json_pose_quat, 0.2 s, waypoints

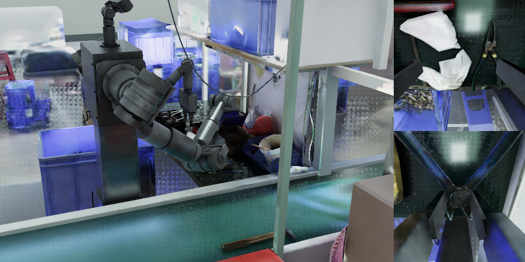R 396 -26 49, 1 -1 -100, -2 -100 1, 24. L 455 418 113, 0 1 -100, -4 -100 -1, 80. Camera -334 -1657 871, 35 87 -34, 93 -37 0
{"right": {"position": [0.396, -0.026, 0.049], "rotation": [0.003, 1.000, -0.010, 0.003], "gripper": 0.024}, "left": {"position": [0.455, 0.418, 0.113], "rotation": [0.004, -1.000, 0.018, -0.001], "gripper": 0.080}}

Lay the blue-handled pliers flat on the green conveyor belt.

{"right": {"position": [0.392, -0.035, 0.049], "rotation": [0.003, 1.000, 0.025, 0.003], "gripper": 0.000}}
